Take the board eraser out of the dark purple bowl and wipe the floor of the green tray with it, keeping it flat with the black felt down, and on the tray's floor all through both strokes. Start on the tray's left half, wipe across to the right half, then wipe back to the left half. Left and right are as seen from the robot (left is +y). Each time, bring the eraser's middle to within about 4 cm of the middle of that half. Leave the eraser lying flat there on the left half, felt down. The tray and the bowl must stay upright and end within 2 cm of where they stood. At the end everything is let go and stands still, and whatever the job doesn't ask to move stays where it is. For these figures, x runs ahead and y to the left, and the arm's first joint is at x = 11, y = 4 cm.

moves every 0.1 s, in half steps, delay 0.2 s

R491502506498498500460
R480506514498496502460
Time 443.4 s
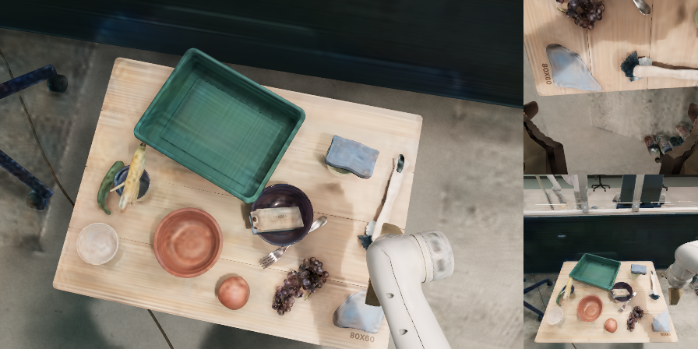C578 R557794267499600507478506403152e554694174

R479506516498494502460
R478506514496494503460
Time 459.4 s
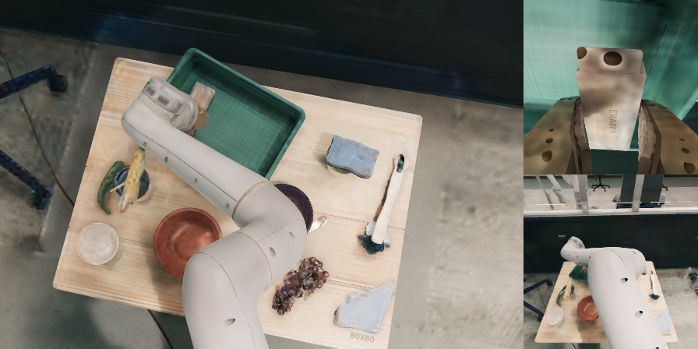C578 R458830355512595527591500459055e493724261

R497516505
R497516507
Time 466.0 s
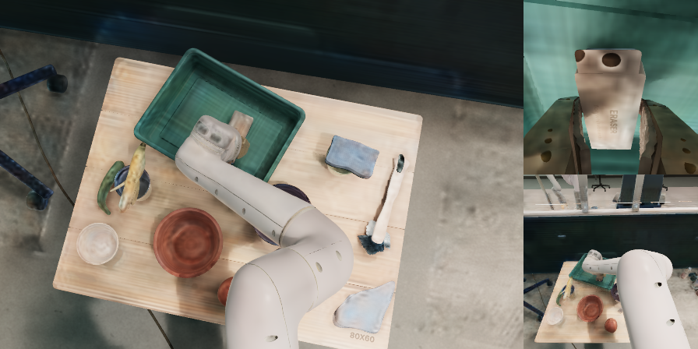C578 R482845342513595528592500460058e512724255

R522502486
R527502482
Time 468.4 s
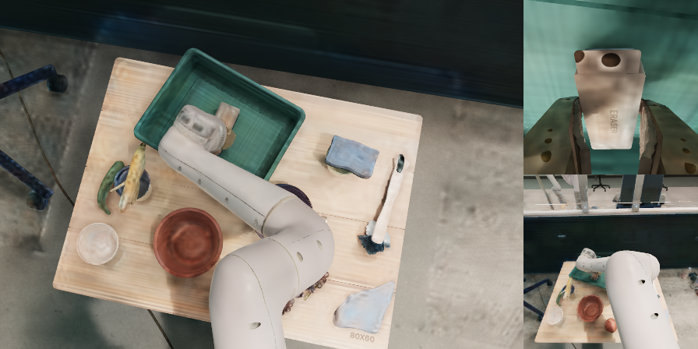C578 R473845348513595529592500460058e504727259

R474506511
R474506511
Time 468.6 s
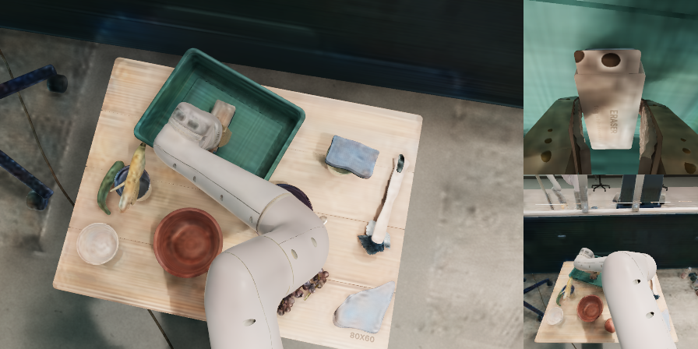C578 R470845349513595529592500460058e502728260

R478506510
R477506509
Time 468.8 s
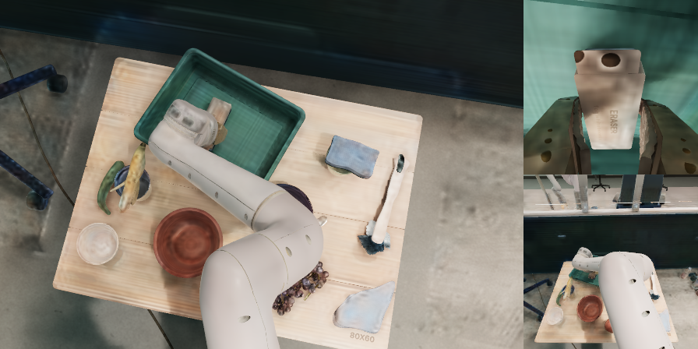C578 R468845351513595529592500460058e500729261

R481506508
R483506507
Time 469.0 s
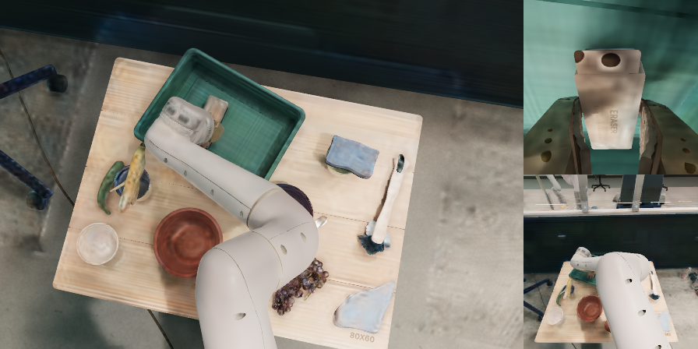C578 R466845352513595529592500460058e498729262

R485506505
R485506505
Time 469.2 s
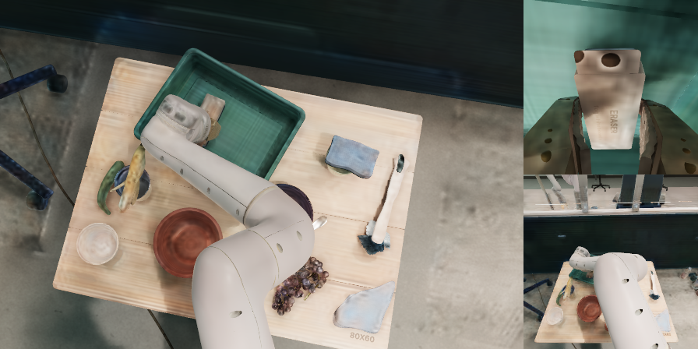C578 R464845353513595529592500460058e496730263

R487506505
R488506502
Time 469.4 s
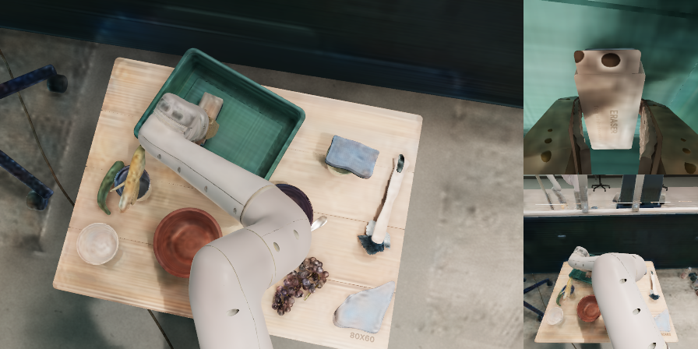C578 R463845354513595529592500460058e495731263

R488506502
R488506502
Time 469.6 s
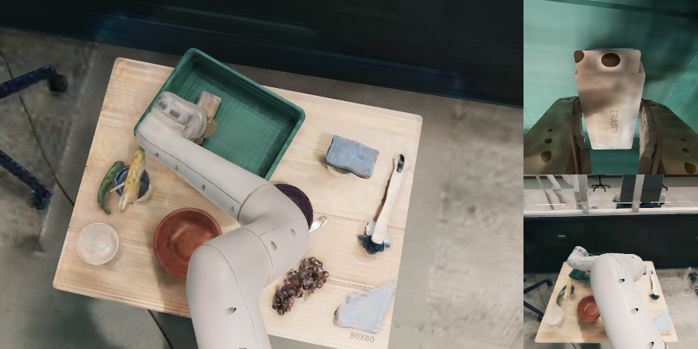C578 R461845355513595529592500460058e494731264

R488506502
R490506502
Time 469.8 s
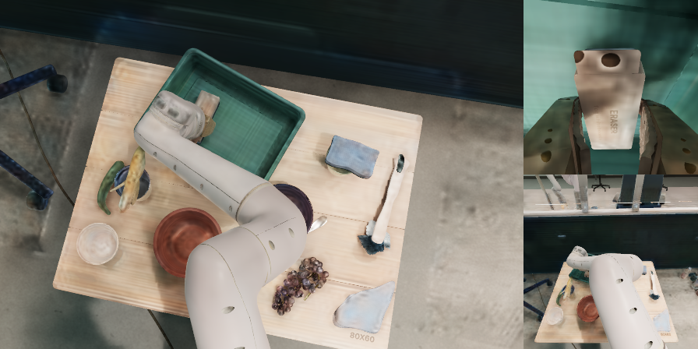C578 R461845355513595529592500460058e494731264

R490506502
R490506502
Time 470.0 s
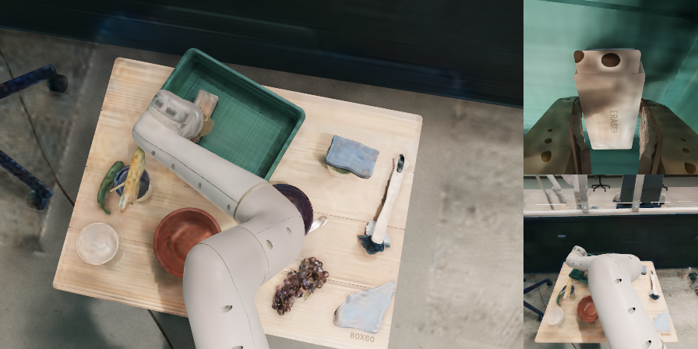C578 R460845356513595529592500460058e493732264

R492506502
R492506502
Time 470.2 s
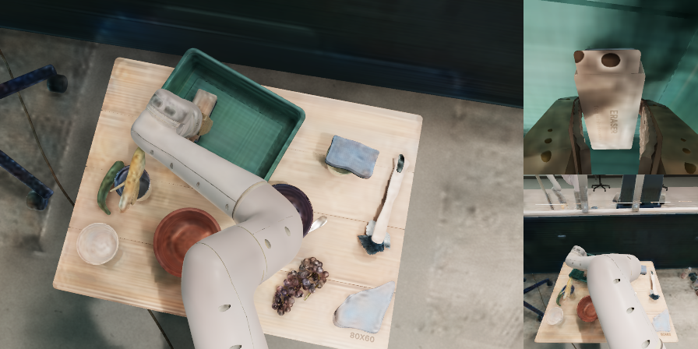C578 R459845356513595529592500460058e492732265

R492506502
R490506502
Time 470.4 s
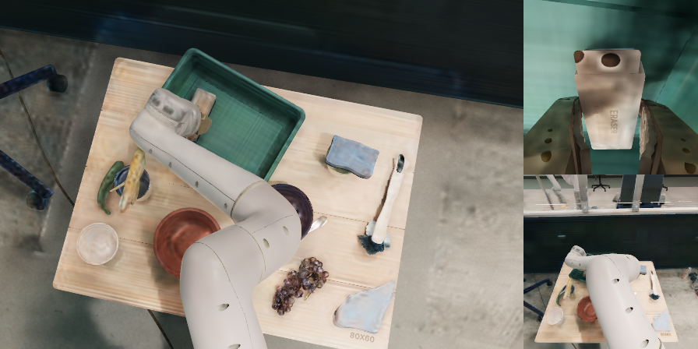C578 R458845356513595529592500460058e491732265

R490508502
R492508500
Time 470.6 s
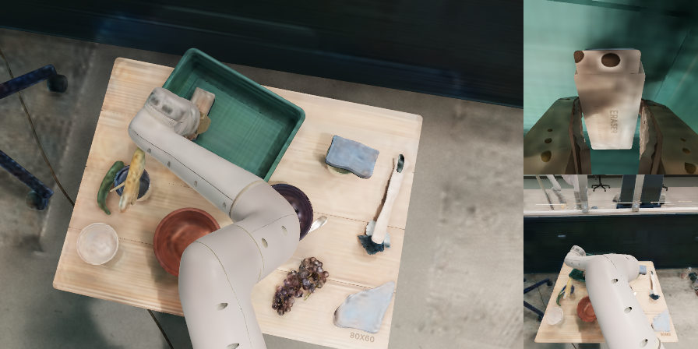C578 R458845357513595529592500460058e491733265

R495506497
R497506496
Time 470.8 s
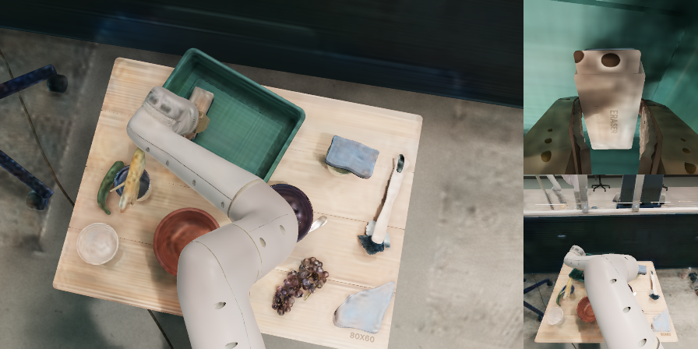C578 R457845357513595529592500460058e490733265

R497506496
R497506496
R497506496
R497506496
R497506496
R497506496
R498506498500500500520
R498506498500500500520
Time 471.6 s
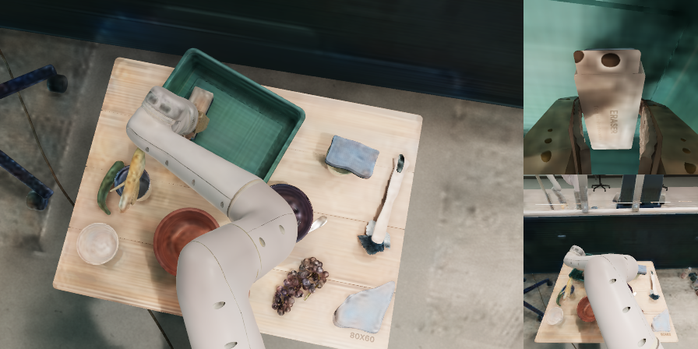C578 R457845357513595529592500460058e490733265

R498502498500500500511
hold
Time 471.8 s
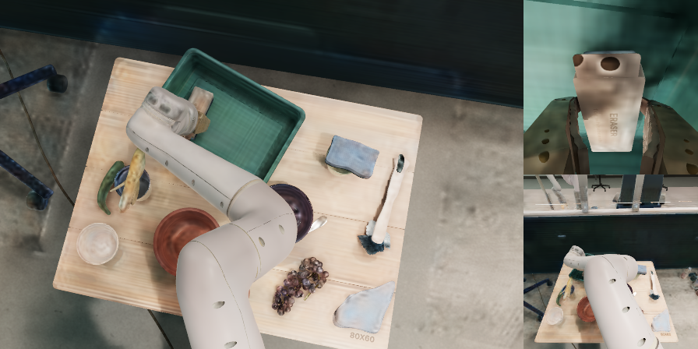C578 R457846357513595528592500460071e490734265

hold
hold
